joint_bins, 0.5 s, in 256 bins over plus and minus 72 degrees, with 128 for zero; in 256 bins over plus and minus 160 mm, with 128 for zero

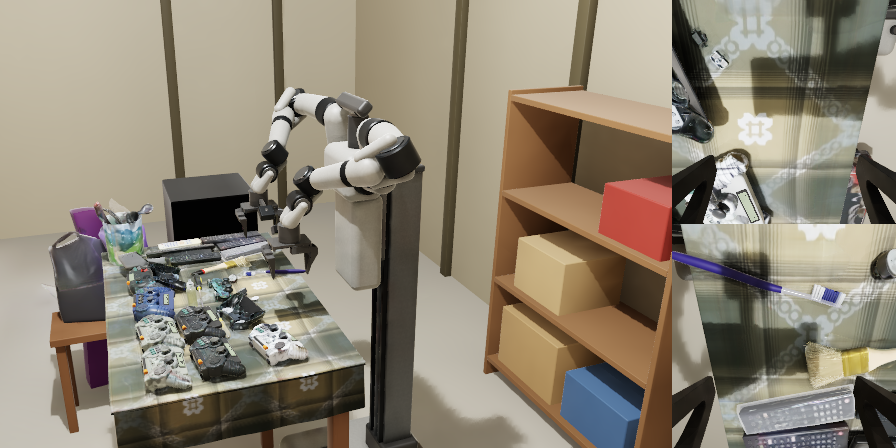R joints -81 77 -92 -149 12 60 -50, 283 -159 125, -1 1 -100, 100 0 -1, 89. L joints -82 77 -92 -149 12 60 -50, 284 160 126, 0 0 -100, -100 0 0, 89. Torso joints 659. Base. Camera 714 1665 830, -33 -88 -34, -94 35 0

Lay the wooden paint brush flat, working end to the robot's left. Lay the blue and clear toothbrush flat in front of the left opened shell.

128 128 128 128 128 128 128 252 128 128 128 128 128 128 128 252 128 148 128 128
